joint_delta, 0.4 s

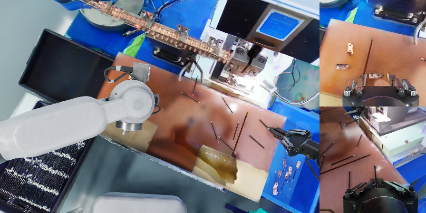R joints -119 -7 58 80 67 -2 -42, 507 -447 8, 53 49 -70, 68 -73 0, 3. L joints -34 -76 76 -80 -158 23 -64, 589 -32 17, 34 -3 -94, -9 -100 0, 49. Camera 348 -90 771, 27 1 -96, 5 -100 0

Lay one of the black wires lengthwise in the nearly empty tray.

R543535514528460443483497 L493518498477496497495501
